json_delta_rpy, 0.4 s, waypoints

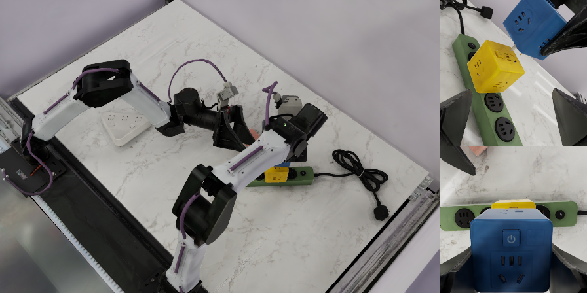R 436 -238 154, 42 46 -78, 71 -70 -3, 60. L 422 -137 109, 36 -92 13, -74 -20 64, 85. Camera -149 -602 1175, 40 40 -83, 71 -70 0

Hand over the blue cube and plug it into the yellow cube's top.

{"right": {"position": {"x": -2.7, "y": -2.5, "z": -7.4}, "rotation": {"roll": -0.3, "pitch": -0.6, "yaw": 0.5}, "grip": 0.21}, "left": {"position": {"x": 0.0, "y": 0.1, "z": 0.1}, "grip": 1.00}}
